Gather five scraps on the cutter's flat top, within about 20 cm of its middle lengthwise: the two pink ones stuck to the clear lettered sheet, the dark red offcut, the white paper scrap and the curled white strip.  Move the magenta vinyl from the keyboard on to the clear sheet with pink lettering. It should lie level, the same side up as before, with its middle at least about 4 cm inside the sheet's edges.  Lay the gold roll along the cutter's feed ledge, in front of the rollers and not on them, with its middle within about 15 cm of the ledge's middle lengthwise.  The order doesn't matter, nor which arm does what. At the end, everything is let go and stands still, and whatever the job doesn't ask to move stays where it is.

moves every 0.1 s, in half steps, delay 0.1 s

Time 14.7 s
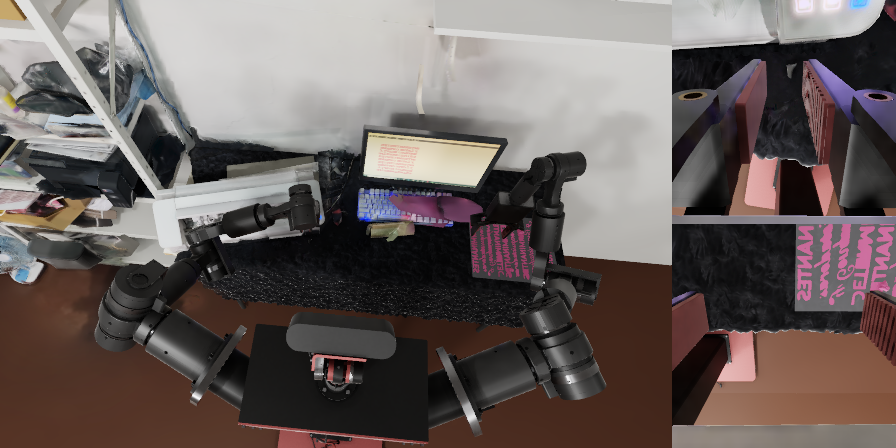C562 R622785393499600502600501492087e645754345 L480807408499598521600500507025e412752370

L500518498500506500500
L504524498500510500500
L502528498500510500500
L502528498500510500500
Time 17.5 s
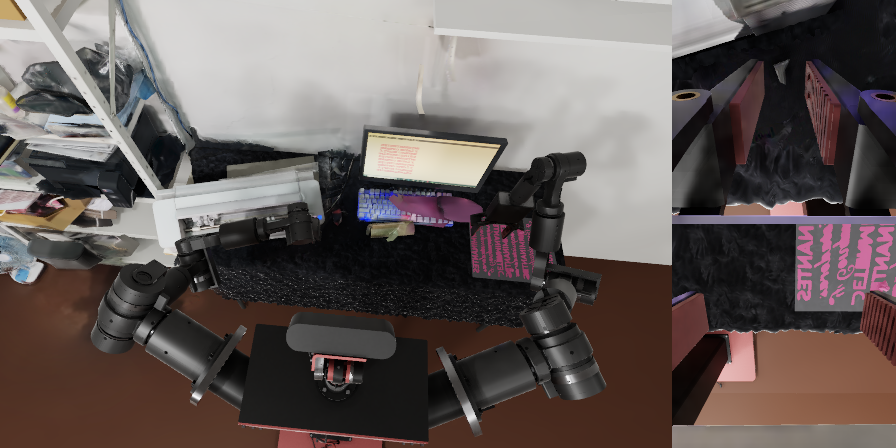C562 R622785393499600502600501492087e645754345 L482827408504598521599499487025e404757366

L502504500
L500506500
L500506502
L500504502
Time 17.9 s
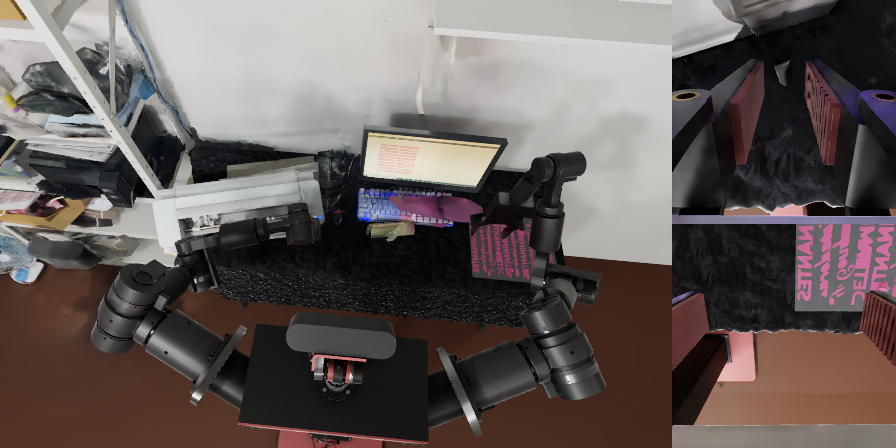C562 R622785393499600502600501492087e645754345 L482828409503598521599499487025e404757365

hold
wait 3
L500502500498502500500
L500504500
L500504500498502500500
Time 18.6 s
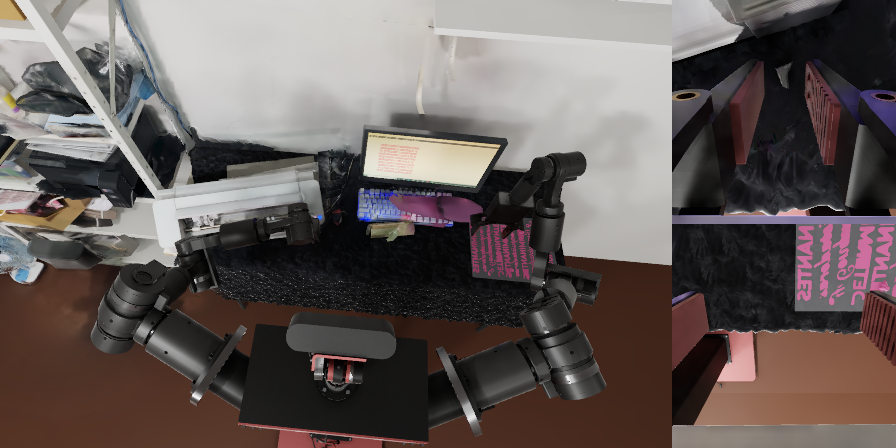C562 R622785393499600502600501492087e645754345 L481829409503598521599500486025e404757365

L500506500496504500500
L498506502496504500500
L500504502496504500500
L500504502
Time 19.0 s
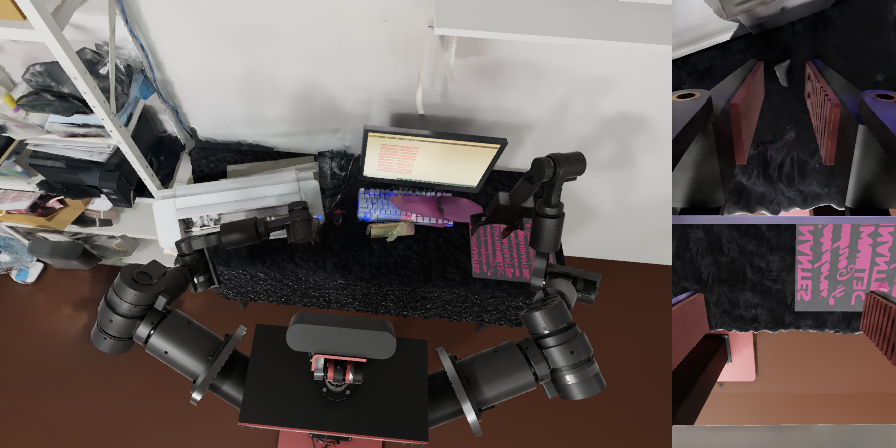C562 R622785393499600502600501492087e645754345 L481830408503598519599500483025e404757366

L500504502498504500500
L498504500496504502500
L498504502
L500504502
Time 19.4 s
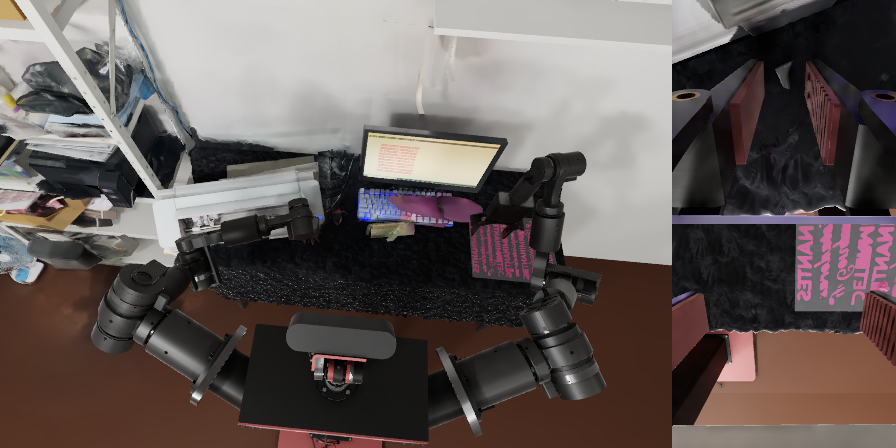C562 R622785393499600502600501492087e645754345 L481831409503599517598500481025e405756366

L500504500
L500504500
L500504500
L502506500
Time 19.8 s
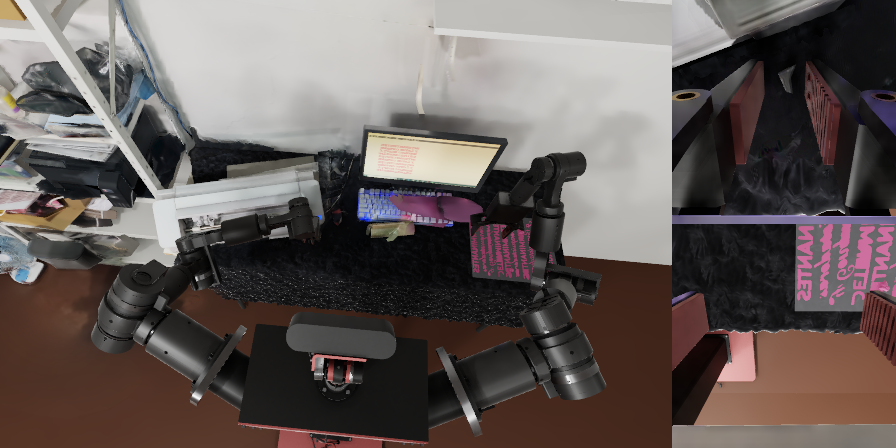C562 R622785393499600502600501492087e645754345 L481832410503599517598500482025e405756367

L500506502
L500504500
L500504500
L500506500
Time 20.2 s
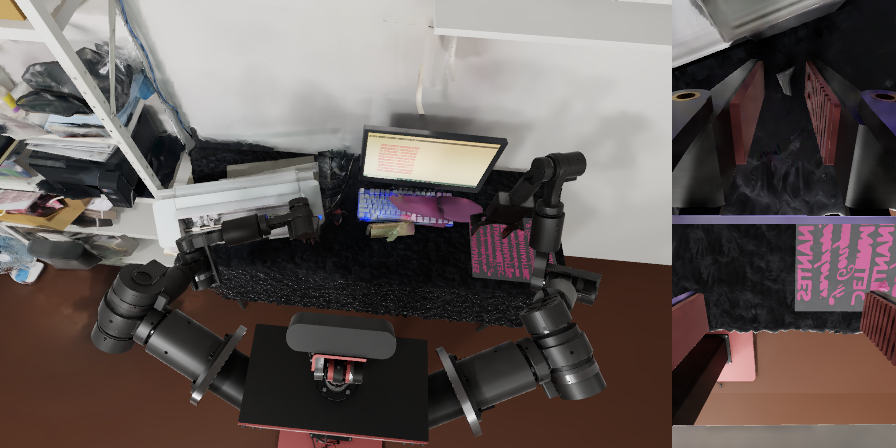C562 R622785393499600502600501492087e645754345 L481832410503599517598500482025e405756366

L500506500
L500506500
L500506500
L500506500
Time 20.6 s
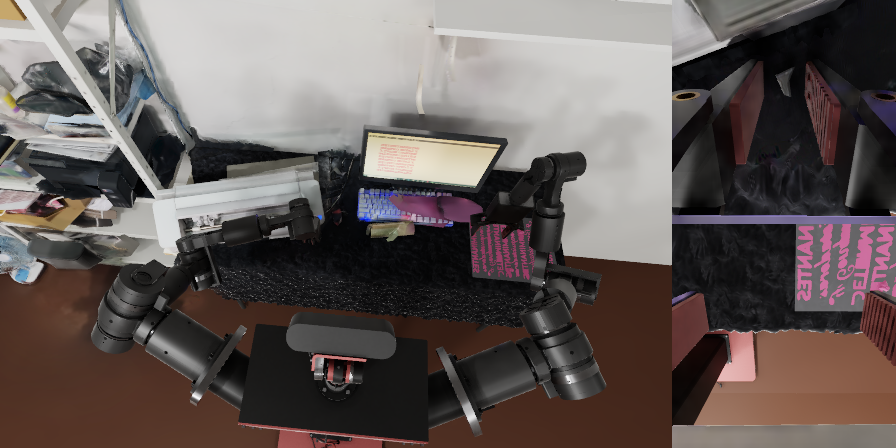C562 R622785393499600502600501492087e645754345 L481834410503599516598500482025e405756366

L500506500
L500504500
L500500500
hold
L500500498
L500498498
hold
L498500500500500500495
L500500500500500500495
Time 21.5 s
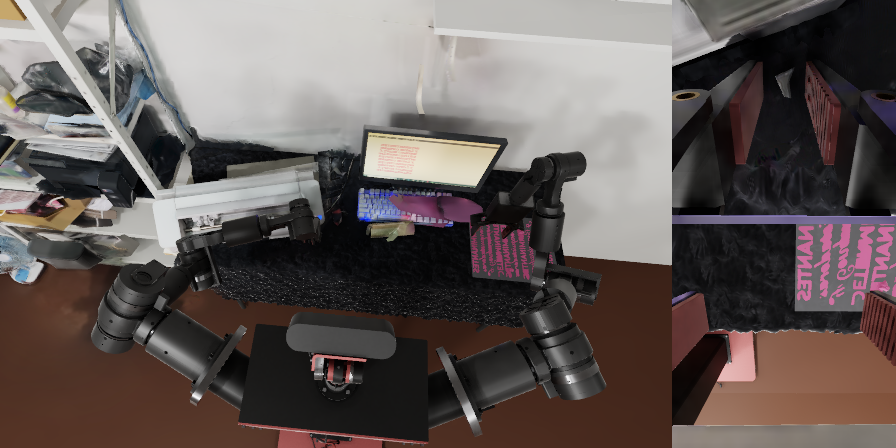C562 R622785393499600502600501492087e645754345 L481834410503599516598500482025e405757366

L500500500500500500492
L500500500500500500492
L500500500500500500492
L500500500500500500494
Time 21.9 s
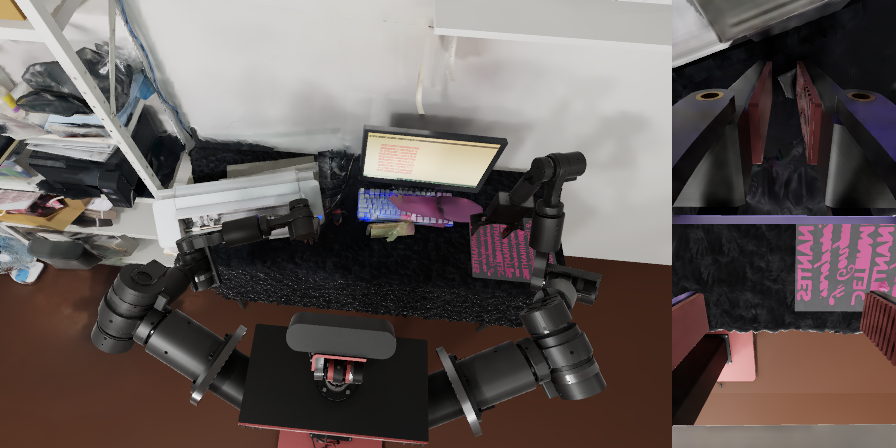C562 R622785393499600502600501492087e645754345 L481834410503599517598501482013e405757366

L500500500500500500495
L500500500500500500495
L500500500500500500495
L500500500500500500495
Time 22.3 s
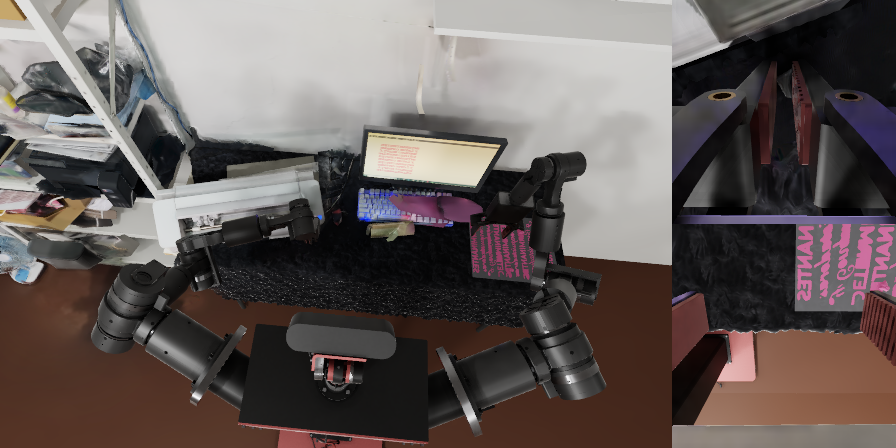C562 R622785393499600502600501492087e645754345 L481834410503599517598501482009e405757366

L500500500500500500506
hold
hold
hold
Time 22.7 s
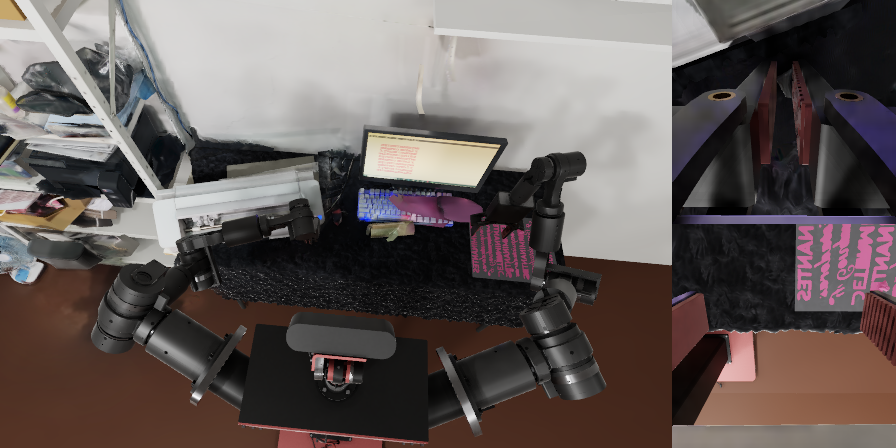C562 R622785393499600502600501492087e645754345 L481834410503599517598501482009e405757366

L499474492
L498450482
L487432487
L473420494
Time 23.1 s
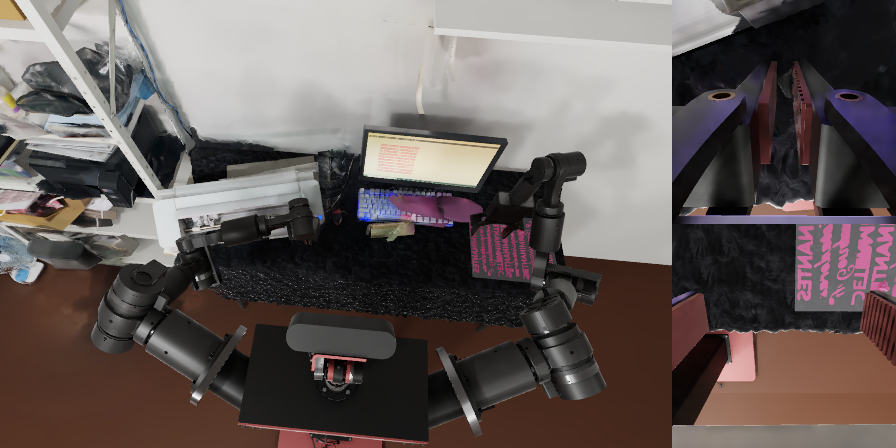C562 R622785393499600502600501492087e645754345 L480828407502599516598501481010e405756367

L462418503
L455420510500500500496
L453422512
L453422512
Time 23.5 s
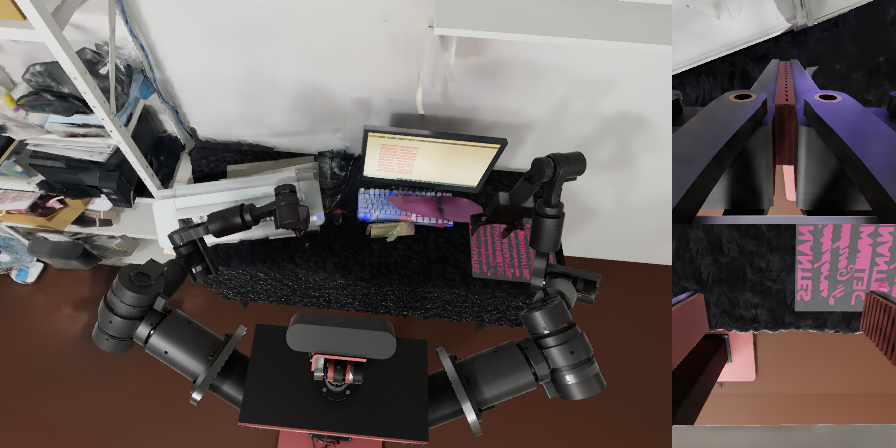C562 R622785393499600502600501492087e645754345 L472811408502599516598501482000e401752371

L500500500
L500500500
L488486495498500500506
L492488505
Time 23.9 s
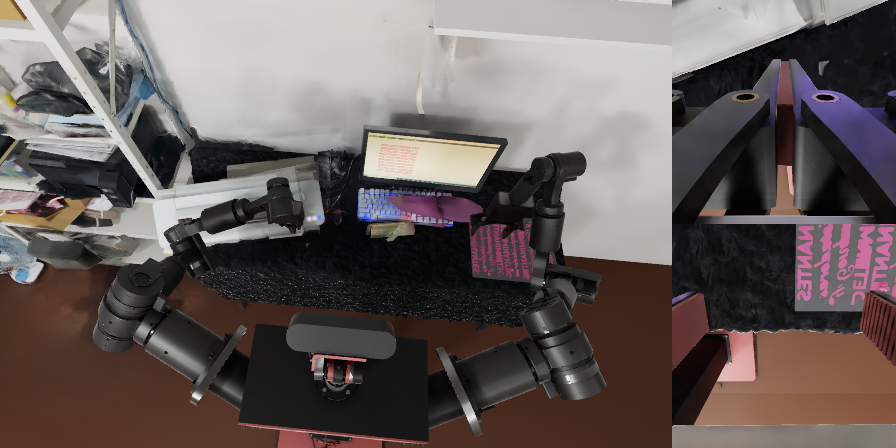C562 R622785393499600502600501492087e645754345 L469806408503599516598500481000e399751372

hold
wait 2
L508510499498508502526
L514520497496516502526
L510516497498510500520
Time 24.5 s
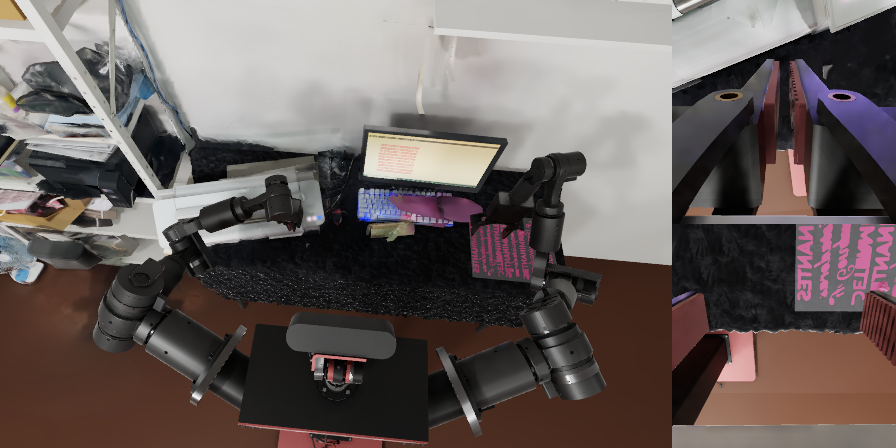C562 R622785393499600502600501492087e645754345 L469806408502599515597501478014e398750373

L510516499498510500500
L514520497496516502500
L516524497496516502500
L516522497498514500500
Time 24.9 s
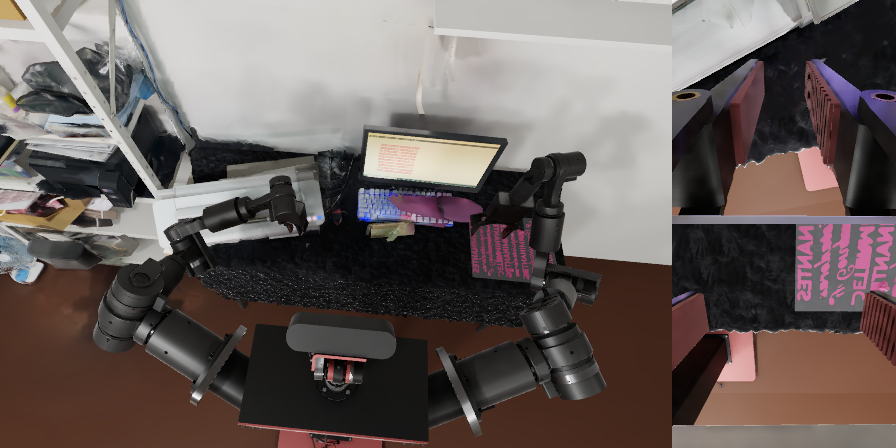C562 R622785393499600502600501492087e645754345 L472810408503599513595501467025e399750373

L508512497498508500500
L508514497498508500500
L514522497496514500500
L516526497496516502500
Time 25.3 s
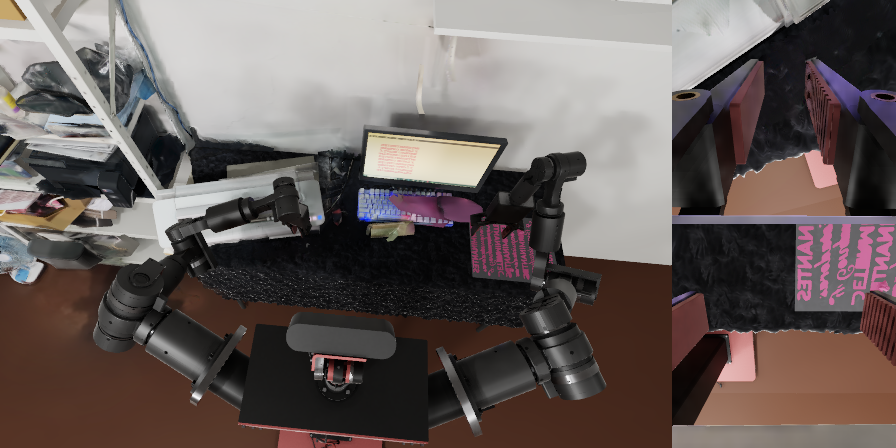C562 R622785393499600502600501492087e645754345 L474813407504599511591501459025e400750373

L514524497498514502500
L510516497498510500500
L508516497498506500500
L506518499498506500500
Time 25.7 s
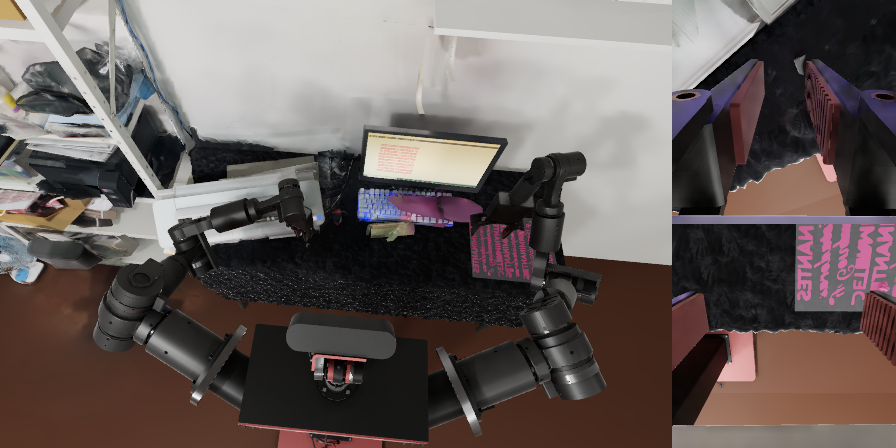C562 R622785393499600502600501492087e645754345 L477818407504600509587501451025e401750373

L506520499498508500500
L506518497498506502500
L506516497498506502500
L504514498
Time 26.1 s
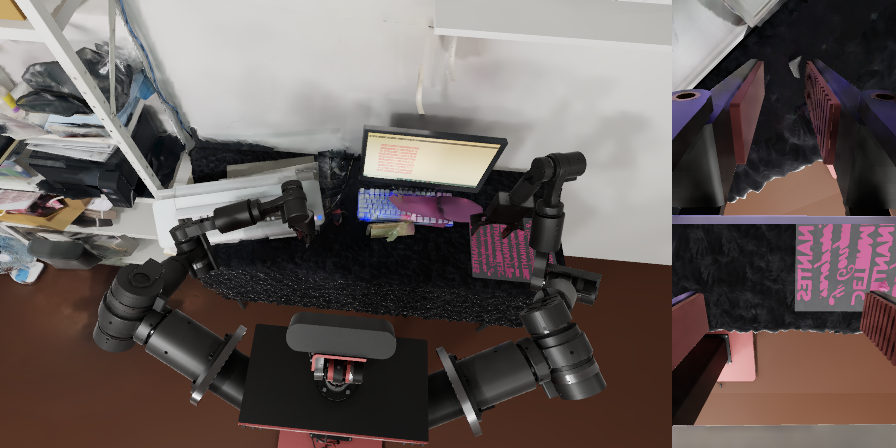C562 R622785393499600502600501492087e645754345 L478822406503600507584501446025e403750372

L504512500500504500500
L504512500
L502506500
L500506498
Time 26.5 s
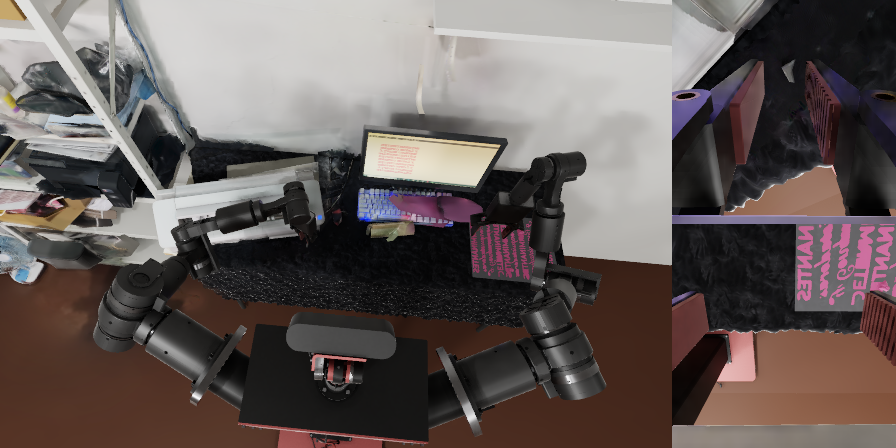C562 R622785393499600502600501492087e645754345 L479824406504600507583501444025e403750372

L500508498
L500510500
L500510500
L500508500
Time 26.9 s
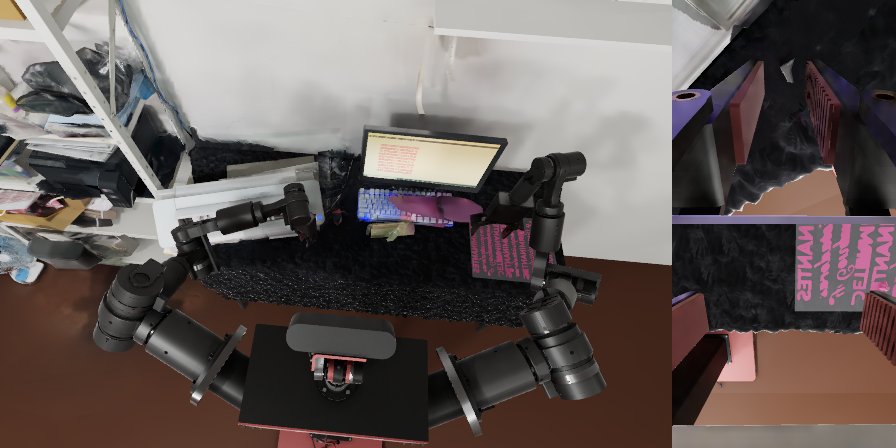C562 R622785393499600502600501492087e645754345 L479825406504600507583501444025e403751372

L500506500
L500506500
L500506500
L500506498
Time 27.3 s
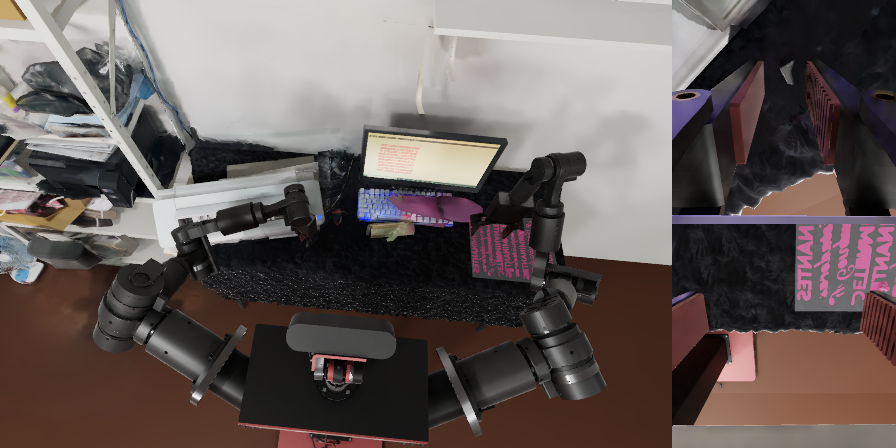C562 R622785393499600502600501492087e645754345 L479827406504600506583501444025e403751371

L500506498
L500506500
L500506500
L500504500
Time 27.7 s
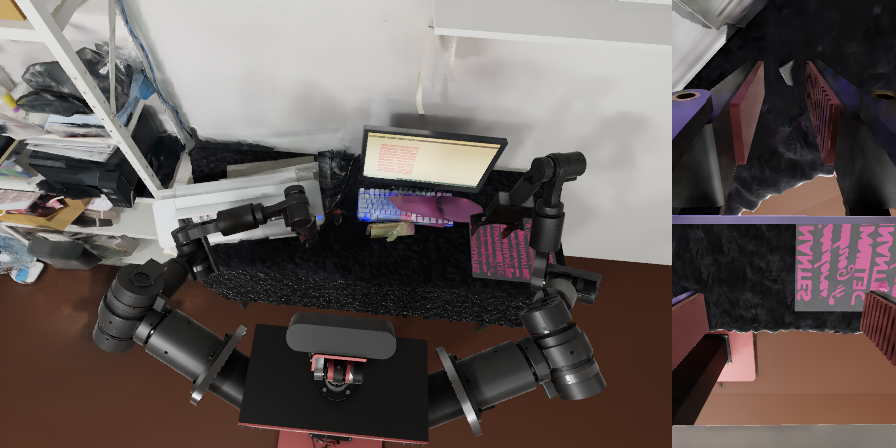C562 R622785393499600502600501492087e645754345 L479828406504600506583501444025e403752371

L500504500
L500506500
L500506500
L500506500
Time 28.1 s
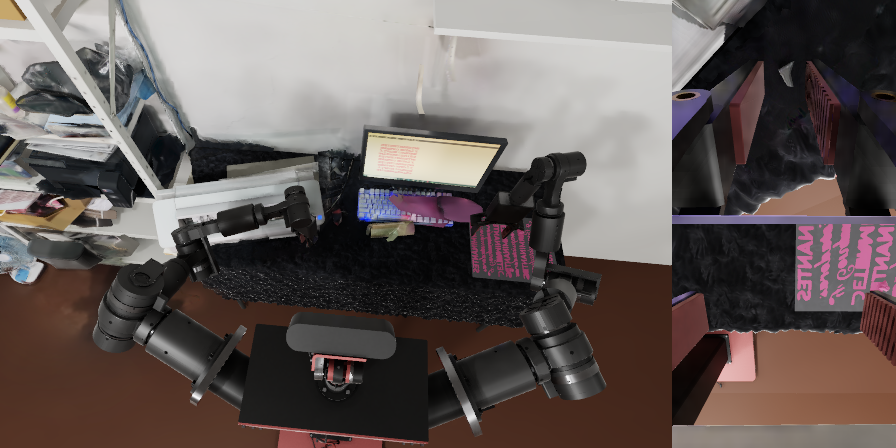C562 R622785393499600502600501492087e645754345 L479829406504600506583501444025e403752371

hold
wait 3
L500502500
L500504500498502500500
L502504500
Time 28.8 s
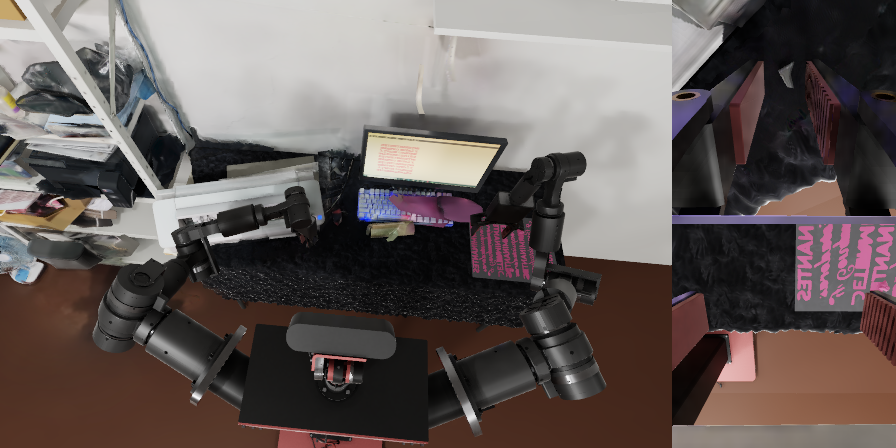C562 R622785393499600502600501492087e645754345 L479830406503600506582501443025e403752371

L500504500
L500504500
L502506500
L502506500
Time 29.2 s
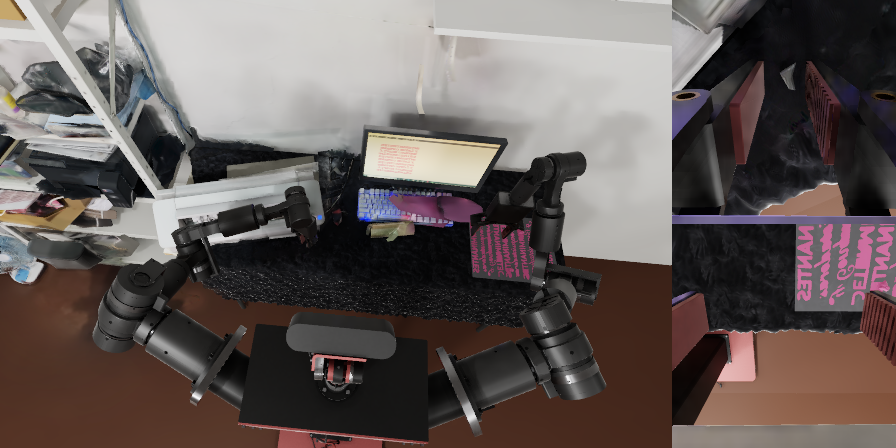C562 R622785393499600502600501492087e645754345 L479831406504600506582500443025e403752371

L500504500
L500504500
hold
L500504500
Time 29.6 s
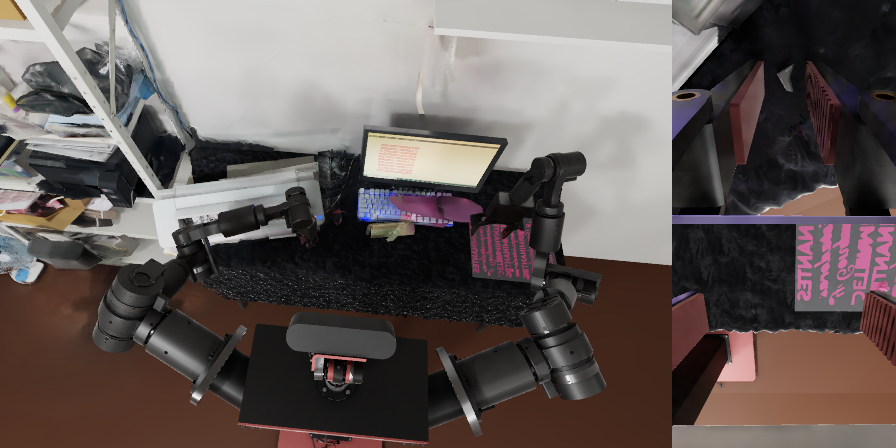C562 R622785393499600502600501492087e645754345 L480831406504600506582500443025e403752370

L500504500
L500504500
L500506500
L500506500
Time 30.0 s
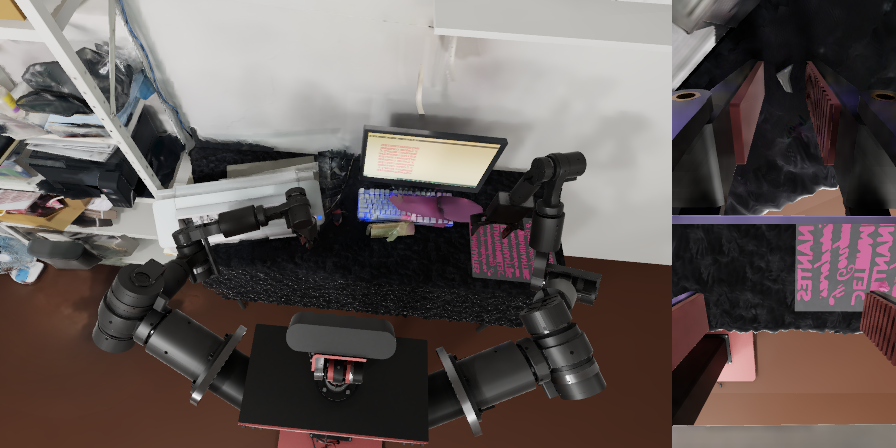C562 R622785393499600502600501492087e645754345 L480832406504600506582500443025e403753370

L500506500
L500504502
L500504502
L500506500
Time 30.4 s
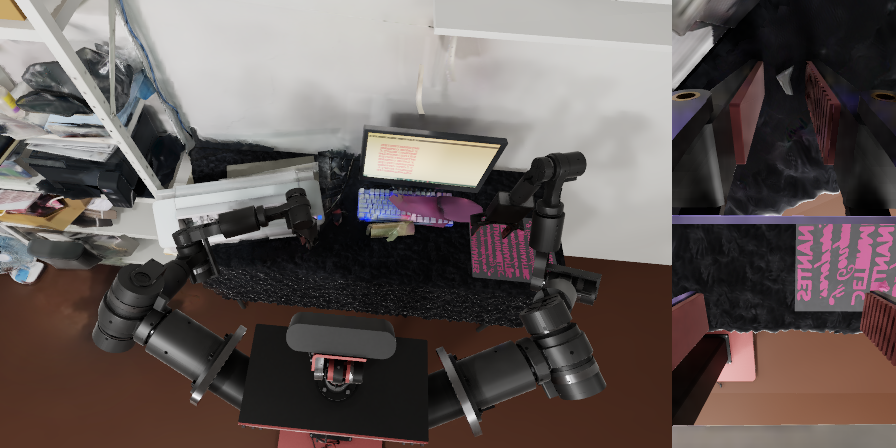C562 R622785393499600502600501492087e645754345 L480833406504600506582500443025e403753370

L500506500
L500504500
L500504500
L500506500
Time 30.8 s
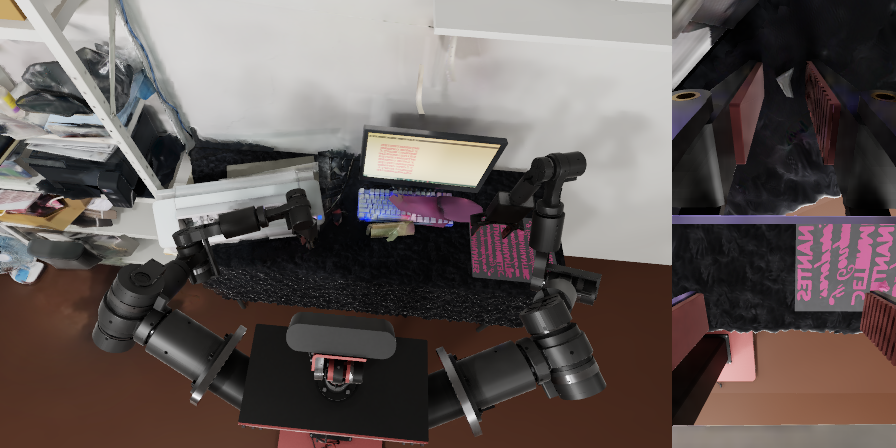C562 R622785393499600502600501492087e645754345 L480834406504600506582500443025e404753370

L500506500
L500500500
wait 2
L500498500
L498496500
hold
L500498500500500500495
L500500500500500500495
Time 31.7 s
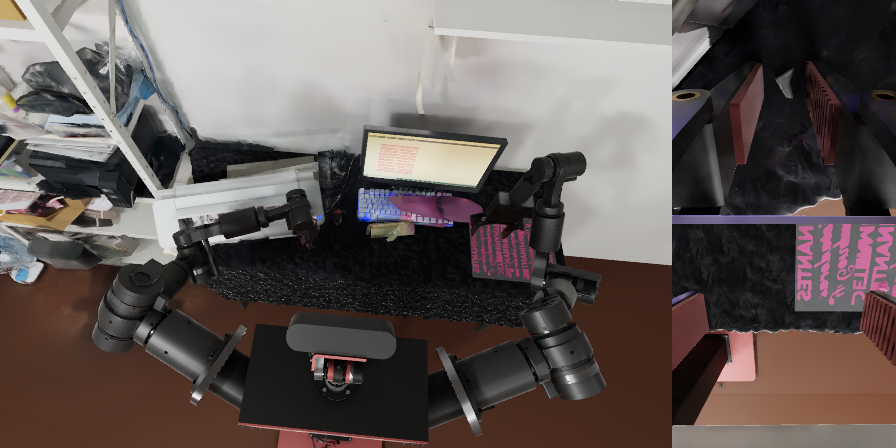C562 R622785393499600502600501492087e645754345 L480834406504600506582500443025e404753370

L500500500500500500492
L500498500500500500492
L500500500500500500492
L500500500500500500494
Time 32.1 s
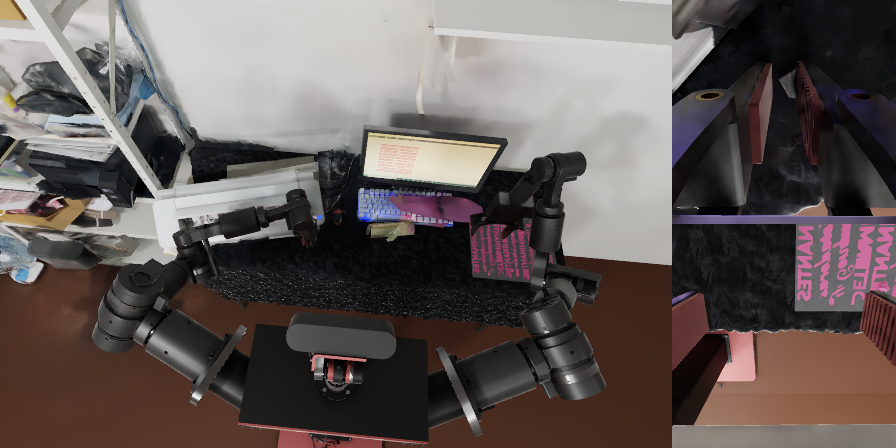C562 R622785393499600502600501492087e645754345 L479834406503600506582501443013e404753370

L500500500500500500495
L500500500500500500495
L500500500500500500495
L500500500500500500495
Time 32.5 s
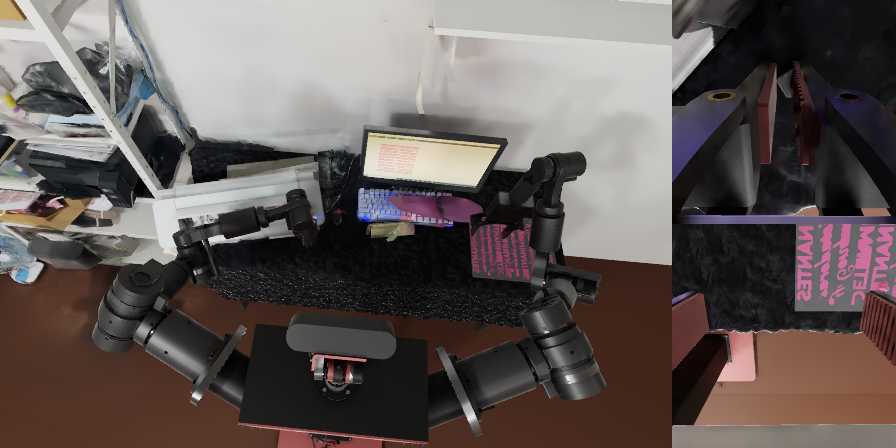C562 R622785393499600502600501492087e645754345 L479834406503600506582501443009e404753370

L500500500500500500506
hold
hold
hold
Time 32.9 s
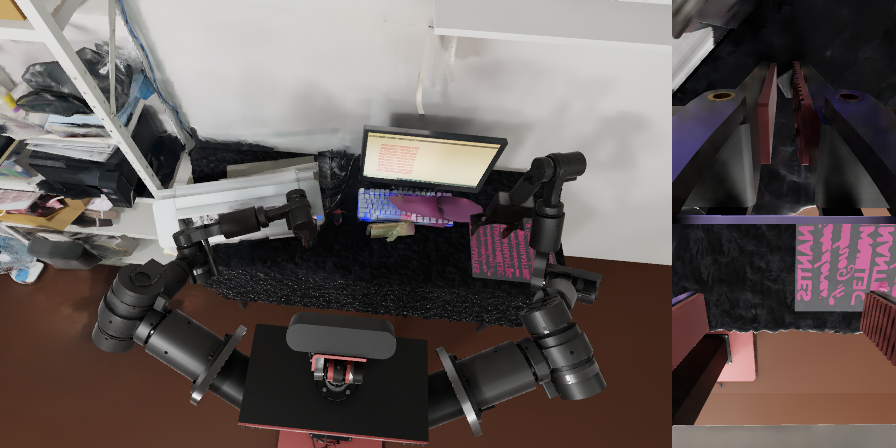C562 R622785393499600502600501492087e645754345 L479834406503600506582501443009e404753370

hold
L500496500
L500494498
L500492500
L500492500
L500496500
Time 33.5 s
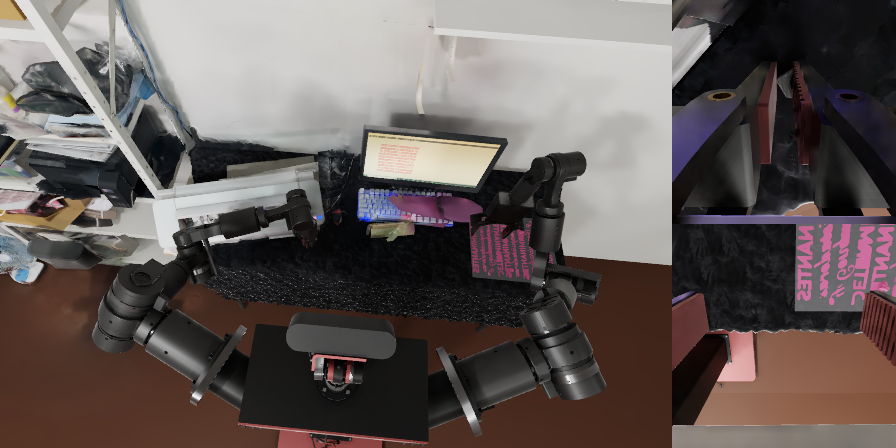C562 R622785393499600502600501492087e645754345 L480834406503600506582501443009e404753370

hold
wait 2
L502480496
L501462492
L499452494
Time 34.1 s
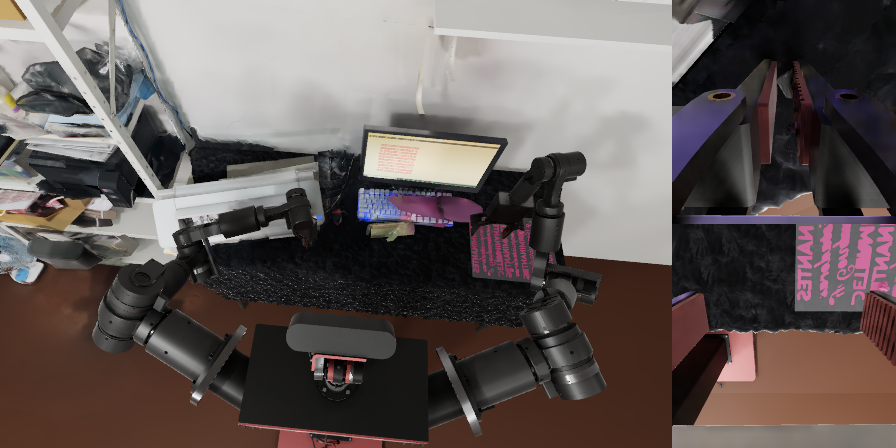C562 R622785393499600502600501492087e645754345 L480831405503600506582501443009e404752370

L498450496
L491446507
L485440513
L474432524
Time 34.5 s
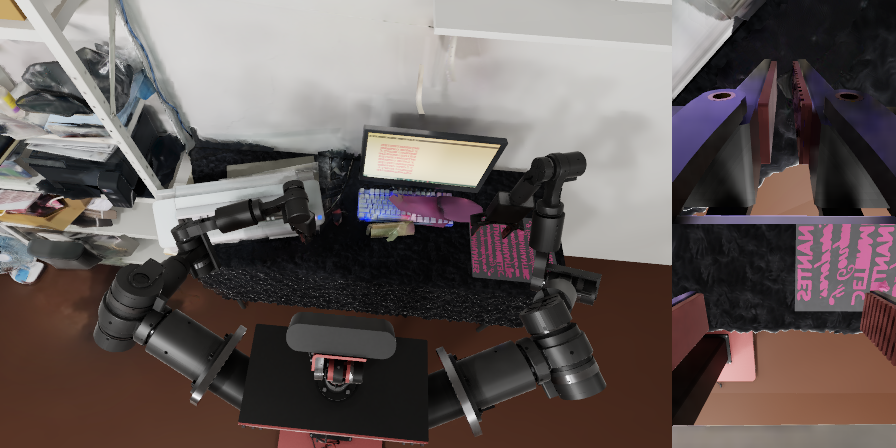C562 R622785393499600502600501492087e645754345 L478820405503600505582500443009e403749373

L465428533
L461424538
L461422538
L463422539
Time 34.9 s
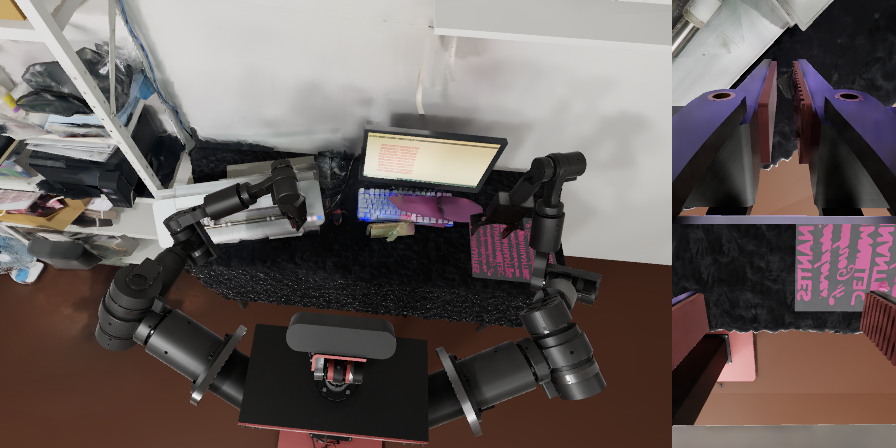C562 R622785393499600502600501492087e645754345 L471805411503600505582500443010e400743378

L463424539
L463428537
L465430535
L472444527
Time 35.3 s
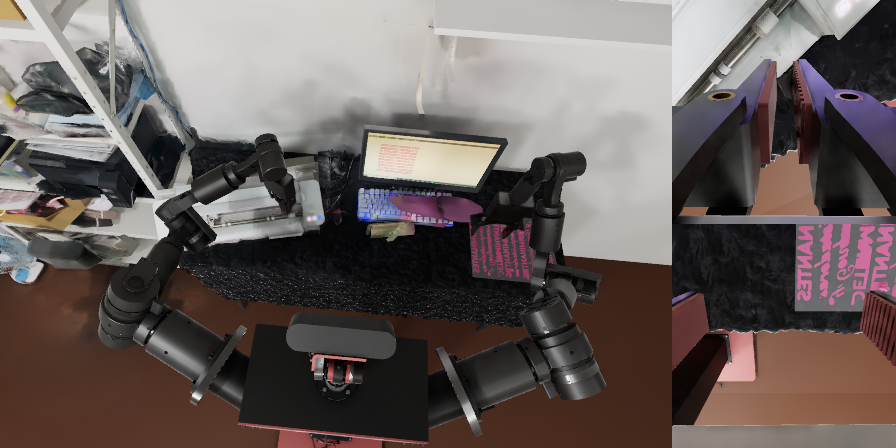C562 R622785393499600502600501492087e645754345 L463789418504600506582500443010e397735382

L480458520
L489480511
L498494504
hold
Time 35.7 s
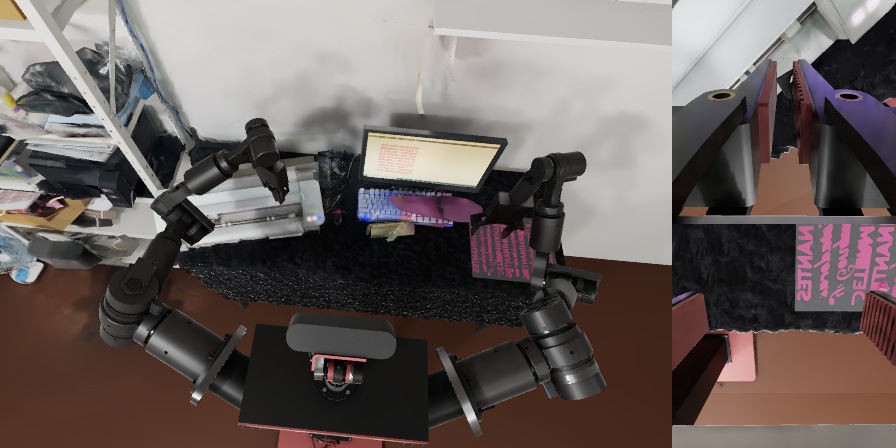C562 R622785393499600502600501492087e645754345 L459782422504600506582500443010e395731385

hold
L487500509e492500499
L449506533e468502497
L401510559498498498500e439504491
L358514575e418504485
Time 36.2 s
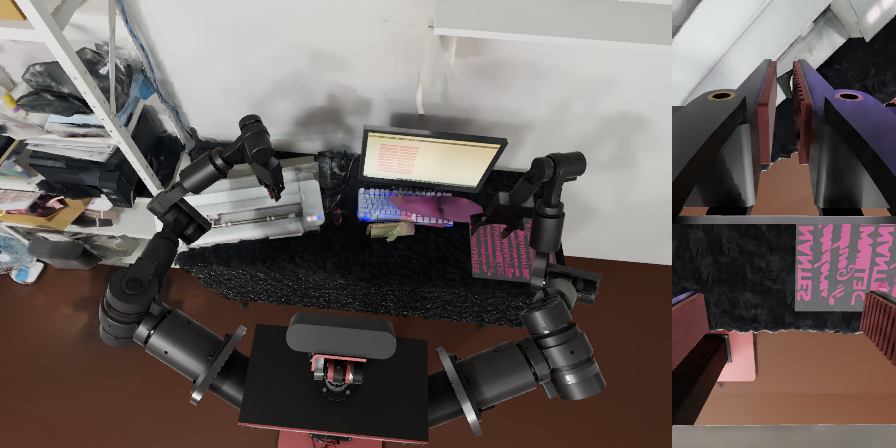C562 R622785393499600502600501492087e645754345 L453782426504600505581500441010e391731384

L328512577e408500478
L315510566e405496474
L322506552e413494471
L352502535502496502500e432492476
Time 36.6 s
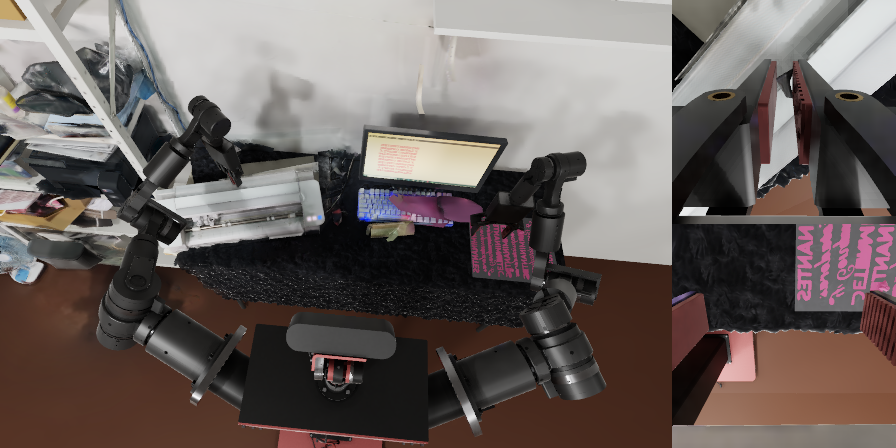C562 R622785393499600502600501492087e645754345 L418785441505600504581499441010e374731380

L407500520e458494484
L460500507e483498493
L492500501
hold
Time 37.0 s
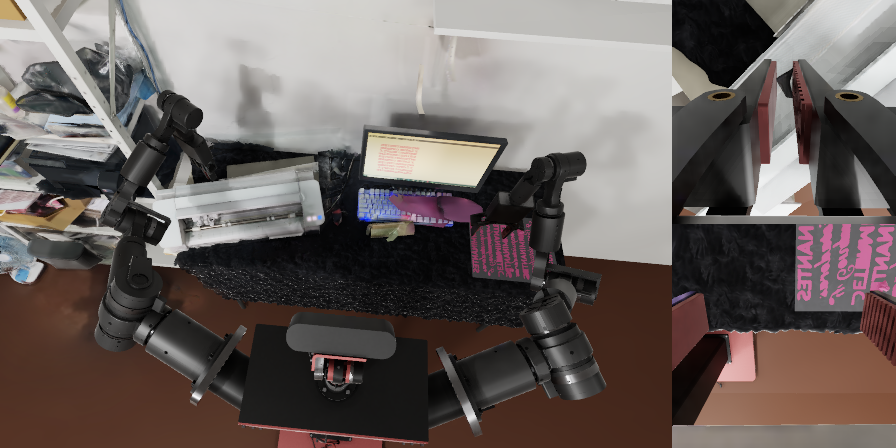C562 R622785393499600502600501492087e645754345 L401785445503600506582500443010e365730377

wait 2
L500508500
L500516500
L500518500
L500518500
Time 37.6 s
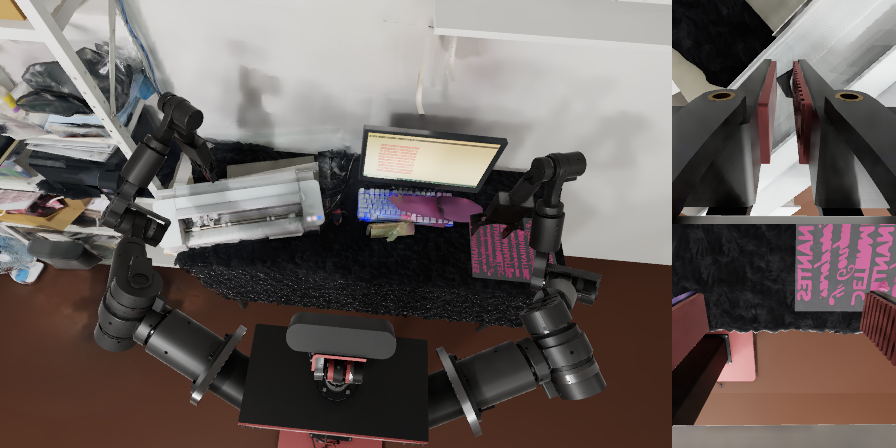C562 R622785393499600502600501492087e645754345 L401787444504600505582500443010e365731376

L500516500
L500514500
L500512500
L500508500
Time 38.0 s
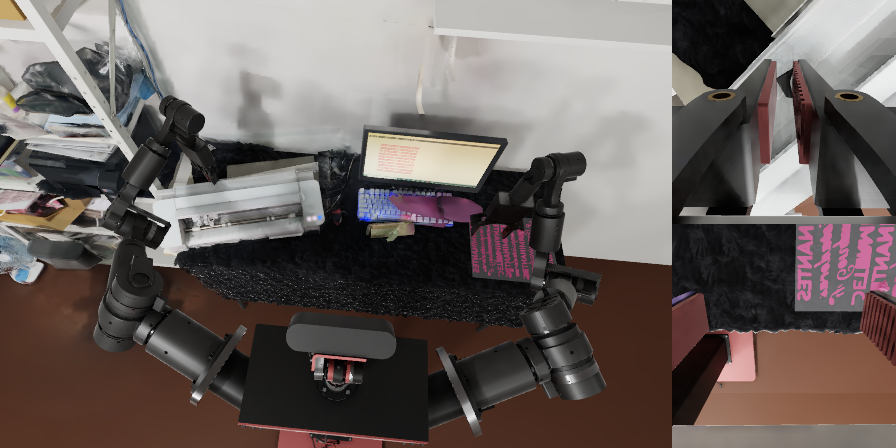C562 R622785393499600502600501492087e645754345 L401789445504600506582500443010e365732375

L500508500
L500508500
L500508500
L502508500
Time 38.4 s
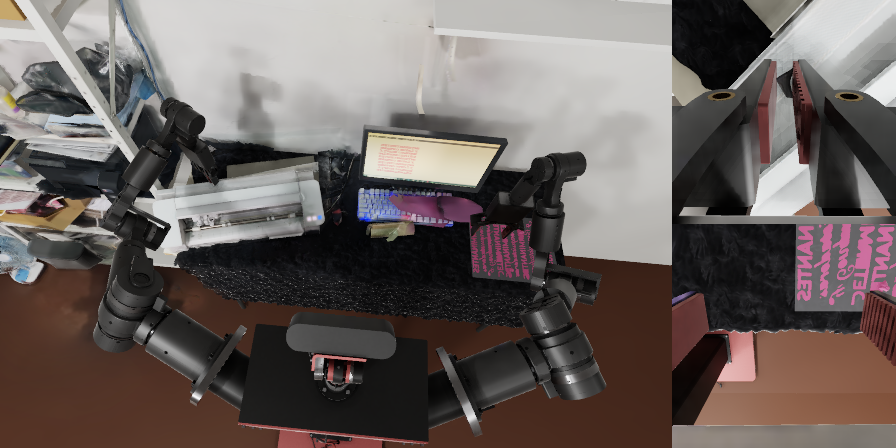C562 R622785393499600502600501492087e645754345 L401791445504600506582500443010e365733375

L500508500
L500506500
L500506500
L500506500
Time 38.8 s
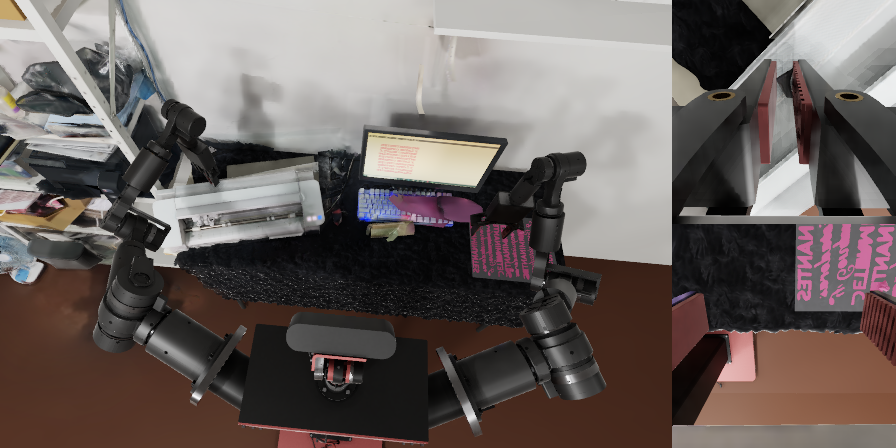C562 R622785393499600502600501492087e645754345 L401792445504600506582500443010e365733375

L500506500
L500504500
L500504500
L500506500
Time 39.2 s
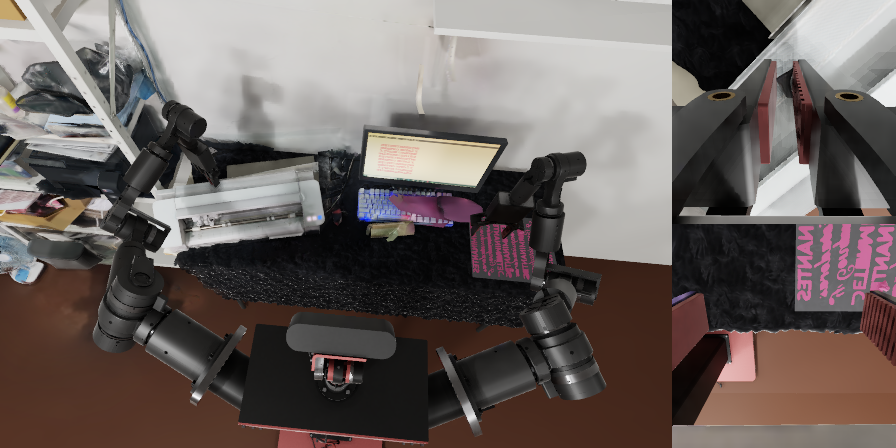C562 R622785393499600502600501492087e645754345 L401793445504600506582500443010e365734374

L500506500
L500506500
L500504500
L500506500
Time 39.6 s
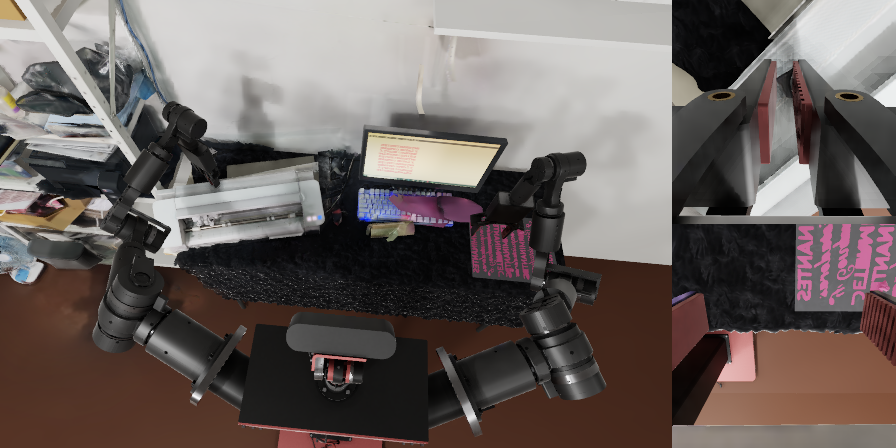C562 R622785393499600502600501492087e645754345 L401794445504600506582500443010e365734374

L500504500
hold
hold
hold
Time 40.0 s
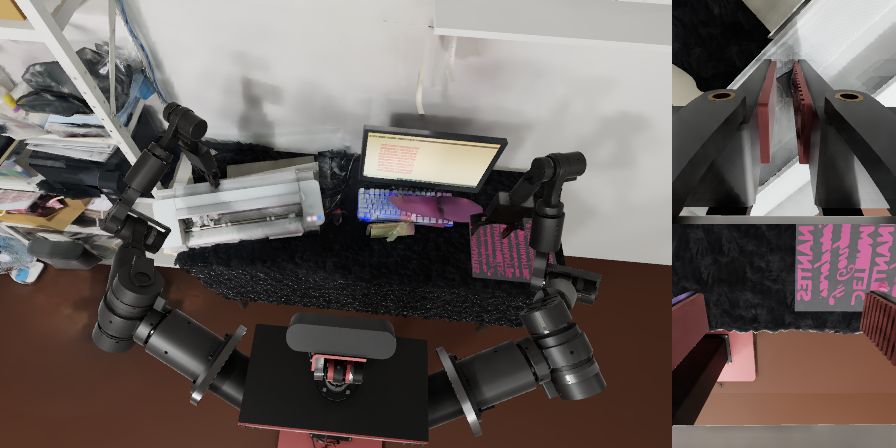C562 R622785393499600502600501492087e645754345 L401795445504600506582500443010e364734374

hold
L500500500500500500520
L500500500500500500520
L500500500500500500514
hold
